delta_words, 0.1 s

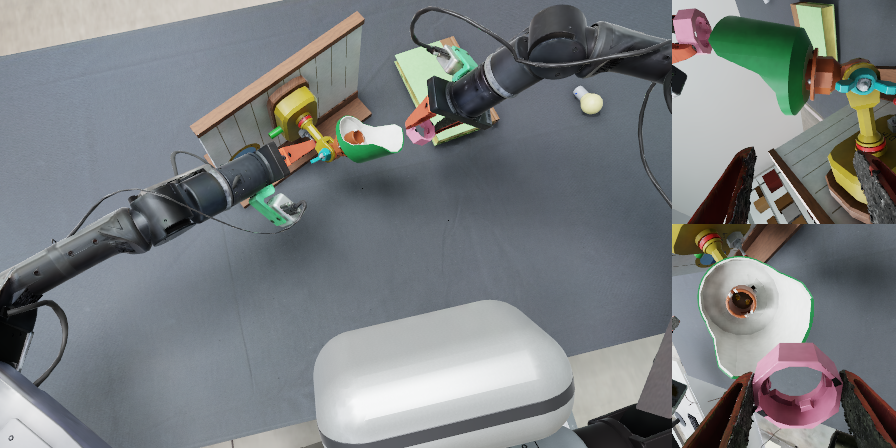R 134 733 351, -54 84 -7, 84 54 1, 42. L -57 751 325, 70 43 57, -55 83 5, 51. Camera 1029, 0 96 27, 100 0 0

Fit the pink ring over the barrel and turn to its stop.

R left 51 up 2 away 16 ccw 1 tipleft 5 close 19 L right 0 close 1
